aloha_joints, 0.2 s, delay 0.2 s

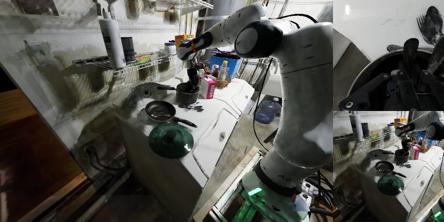R joints -12 32 -2 -80 -7 93 -22, 590 -186 105, -37 -6 -93, -18 98 1, 15. Camera 79 477 478, 65 -49 -58, -60 -80 2
[-0.211, 0.560, -0.043, -1.394, -0.127, 1.629, -0.376, 0.17]

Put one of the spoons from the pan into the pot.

[-0.210, 0.582, -0.040, -1.405, -0.127, 1.671, -0.375, 0.31]
